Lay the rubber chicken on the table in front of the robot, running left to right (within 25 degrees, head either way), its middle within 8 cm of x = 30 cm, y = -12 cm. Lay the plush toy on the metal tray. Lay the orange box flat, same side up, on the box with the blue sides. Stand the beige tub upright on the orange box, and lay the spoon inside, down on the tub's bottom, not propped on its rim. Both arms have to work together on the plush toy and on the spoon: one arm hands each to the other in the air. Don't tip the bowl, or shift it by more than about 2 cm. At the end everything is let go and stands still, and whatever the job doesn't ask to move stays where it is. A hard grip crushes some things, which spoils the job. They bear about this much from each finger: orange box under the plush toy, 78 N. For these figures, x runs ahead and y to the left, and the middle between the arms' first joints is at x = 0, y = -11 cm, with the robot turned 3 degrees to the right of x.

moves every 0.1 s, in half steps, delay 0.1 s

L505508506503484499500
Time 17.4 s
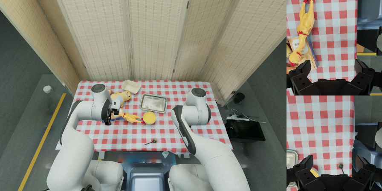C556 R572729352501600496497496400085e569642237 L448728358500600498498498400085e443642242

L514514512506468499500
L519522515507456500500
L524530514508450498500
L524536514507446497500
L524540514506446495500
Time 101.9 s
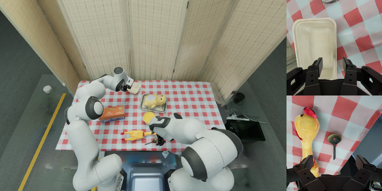C556 R524785341460590485534500406085e563635284 L465777460509597524462526411040e424672342

L502502494
L501502496
hold
hold
hold
hold
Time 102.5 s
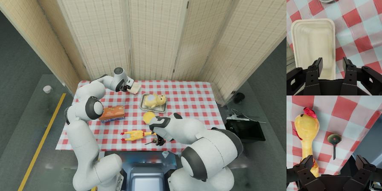C556 R524785341460590485534500406085e563635284 L465778459509597524462525411040e424672342

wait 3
L505518503
L507534507
L507534507
L507544515
L508548520
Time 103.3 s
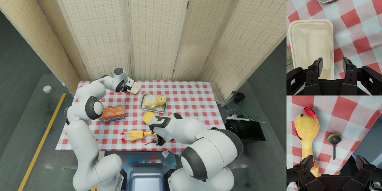C556 R524785341460590485534500406085e563635284 L465780458509597523462525411040e424672342

L508550523
L510544524
L509538526
L508532530
L506530533
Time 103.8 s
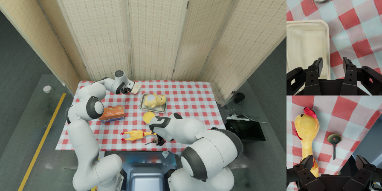C556 R524785341460590485534500406085e563635284 L466785457510597523462525411040e424675344

L505532535
L505534535
L506532533
L507526532
L506520531
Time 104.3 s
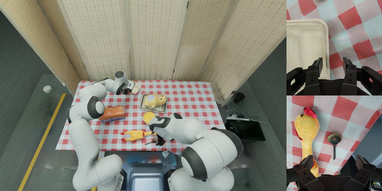C556 R524785341460590485534500406085e563635284 L466788458510597523462525411040e425677345

L506516531
L503514531
L502512528
L501508523
L499502516
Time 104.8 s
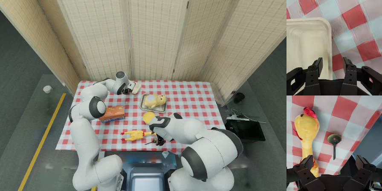C556 R524785341460590485534500406085e563635284 L467791460510597523462525411040e426679346

L497498508
L496494502
L497494498
L499496494
L500496493
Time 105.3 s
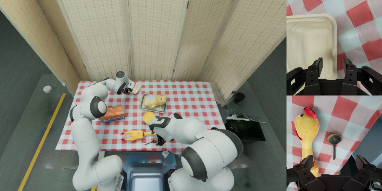C556 R524785341460590485534500406085e563635284 L467791463510597524462526411040e426681348

L500496493
L500496493
L500496493
L500496493
L500496493
L500496493498502499460
L500498493498502499460
L500498493498502499462
L498500492498502499478
L497500493498502499490
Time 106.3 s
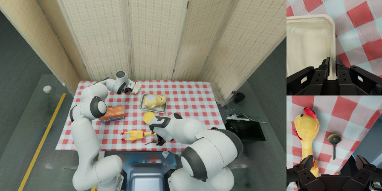C556 R524785341460590485534500406085e563635284 L467791462510596524462526411010e426681347

L496500495498500499490
L498500496498500499490
hold
hold
hold
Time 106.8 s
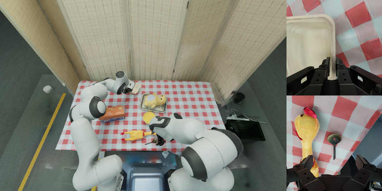C556 R524785341460590485534500406085e563635284 L466791462510597524462526411010e425681347

hold
L502476501
L502452501
L500428500
L499412502
L498432499
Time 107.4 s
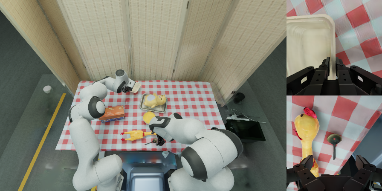C556 R524785341460590485534500406085e563635284 L467785462510597524462526411010e425679346

L499460497
L502488494
L503504495
L504506498
L504504501
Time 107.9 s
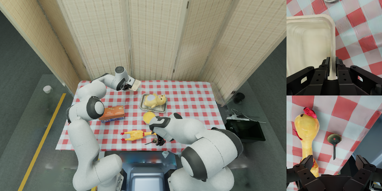C556 R524785341460590485534500406085e563635284 L466778461509597524461525411010e425674343

L502500504
L501500506
L501500506
L501500506
L501500506
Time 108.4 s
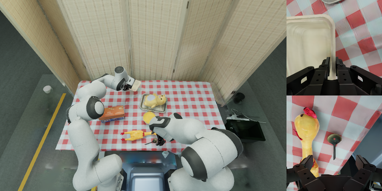C556 R524785341460590485534500406085e563635284 L467778461510597523462525411010e425674343

L501500506
L499500504
L499502504
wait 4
L501472496500496500490
L498444489500490500490
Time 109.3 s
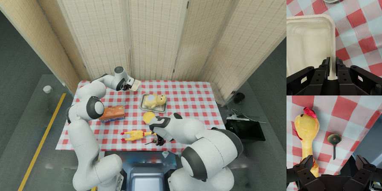C556 R524785341460590485534500406085e563635284 L466778461510597523462526411010e425673343

L488408465500482500490
L476380440501474503490
L463390409498470503490
L455412386495470507490
L451440374494472505490
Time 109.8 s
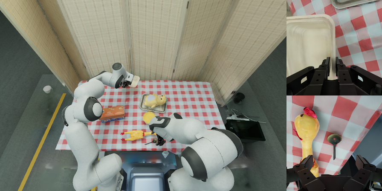C556 R524785341460590485534500406085e563635284 L465763459511596527472529408010e425665336

L451466371494476505490
L452482372497476505490
L454492373498478503490
L457498373498478503490
L455498372497478505491e555430397
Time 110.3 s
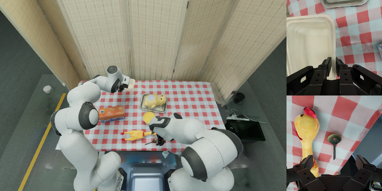C556 R524785341460590485534500406085e563635284 L458756442508596527484528405009e427650321

L455500372498478506491e567434396
L465498400499484509491
L463498399499486509491
L462498396497486508491
L458500388498484506491
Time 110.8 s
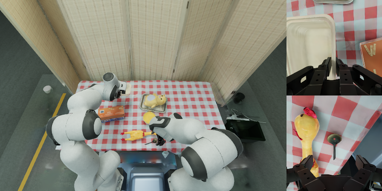C556 R524785341460590485534500406085e563635284 L452755426506596527496527404009e435641308

L462504408499488509491
L458504403499488512491
L459504398498486510491
L457504390498484510491
L461504409498488510491
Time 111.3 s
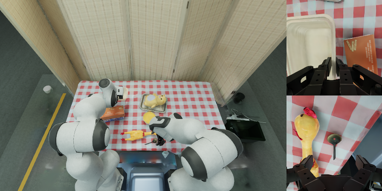C556 R524785341460590485534500406085e563635284 L448754413505596527504527404009e445637296

L457504404498488510491
L457502400499486509491
L457504393497484508491
L466504408497488508491
L470510413496488509491
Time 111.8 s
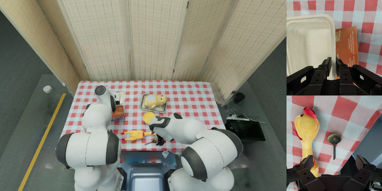C556 R524785341460590485534500406085e563635284 L441754400502596528512527405009e456636285

L474516419495490507491
L476520422497490505491
L477522428497492505491
L482518441497494505491
L487522455497496505491
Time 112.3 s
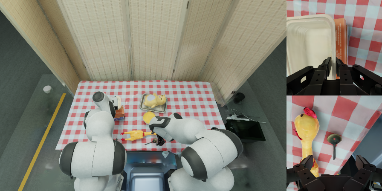C556 R524785341460590485534500406085e563635284 L437756390499596527517527405009e462636278

L491524467
L494528474
L495530475
L499534477
L500538478
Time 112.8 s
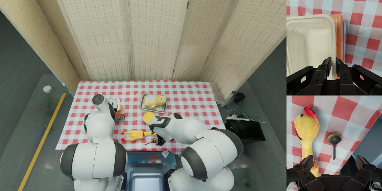C556 R524785341460590485534500406085e563635284 L436758387497596528518528406009e462636277

L503538482
L503534482
L503528485
L500524486
L500522486
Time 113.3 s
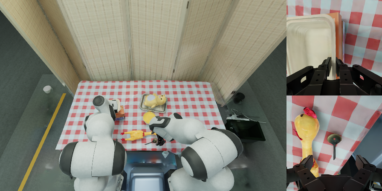C556 R524785341460590485534500406085e563635284 L436760387496596528518528406009e462636278

L500520486
L499518487
L498514492
L498506496
hold
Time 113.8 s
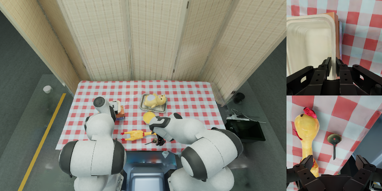C556 R524785341460590485534500406085e563635284 L436762385497596526517526405009e461636279

hold
hold
hold
hold
hold
